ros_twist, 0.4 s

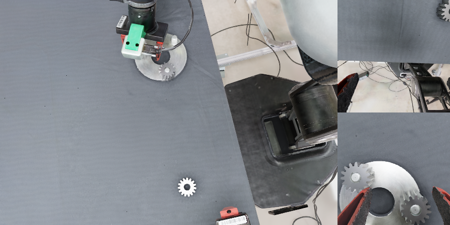R 263 -200 69, 13 34 -93, 90 -43 -2, 64. L 173 237 159, -15 -7 -99, 2 -100 7, 93. Camera 273 132 709, -6 -26 -97, -98 22 0

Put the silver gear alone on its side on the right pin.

right_twist: {linear: {x: -0.025, y: 0.256, z: 0.032}, angular: {x: 0.24, y: 0.01, z: 0.87}}
right_gripper: {position: 0.064}
left_twist: {linear: {x: 0.000, y: 0.000, z: 0.000}, angular: {x: 0.00, y: 0.00, z: 0.00}}
left_gripper: {position: 0.093}
